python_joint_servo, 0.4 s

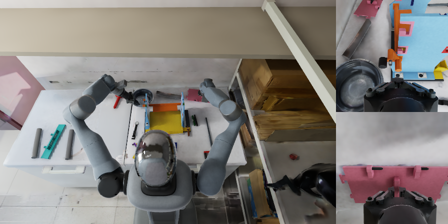R joints 43 63 -107 53 -32 33 -22, 766 -318 35, 49 -7 -87, 15 99 0, 12. L joints 118 62 -51 -62 -87 -8 66, 599 184 136, 3 -56 -83, -100 -4 -1, 0. Camera -174 -43 1177, 56 1 -83, 1 -100 -1
right.servo_j([0.746, 1.094, -1.863, 0.917, -0.556, 0.581, -0.386])
right.gripper.move(0.012)
left.servo_j([2.055, 1.081, -0.892, -1.085, -1.525, -0.137, 1.145])
left.gripper.move(0.000)

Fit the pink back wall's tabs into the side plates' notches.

right.servo_j([0.781, 1.100, -1.906, 0.929, -0.525, 0.578, -0.375])
right.gripper.move(0.000)
